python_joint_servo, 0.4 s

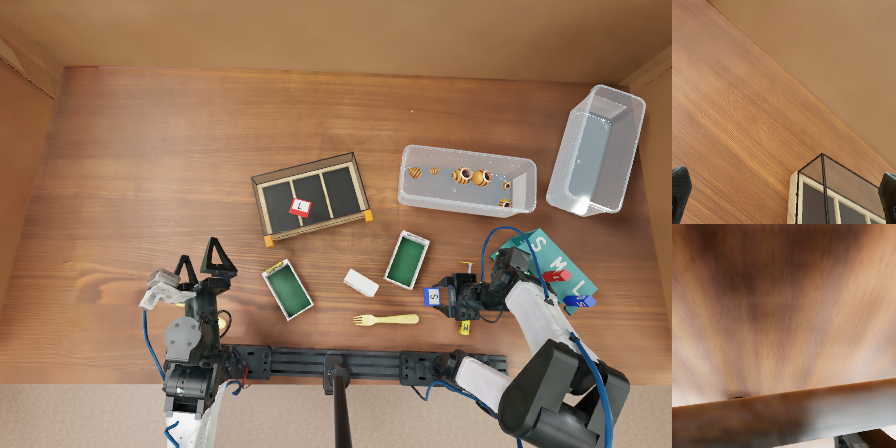R joints -23 88 32 -47 -25 61, 162 -244 14, -2 47 -88, -100 -5 0, 42. L joints -3 0 5 -16 -17 -39, 228 285 175, 95 25 -19, 31 -76 58, 94. Camera 156 9 862, 20 0 -98, 4 -100 0
right.servo_j([-0.402, 1.542, 0.558, -0.814, -0.438, 1.057])
right.gripper.move(0.042)
left.servo_j([-0.060, -0.008, 0.091, -0.274, -0.297, -0.684])
left.gripper.move(0.094)

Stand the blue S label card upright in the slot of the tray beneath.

right.servo_j([-0.368, 1.356, 0.694, -1.071, -0.408, 1.077])
right.gripper.move(0.032)
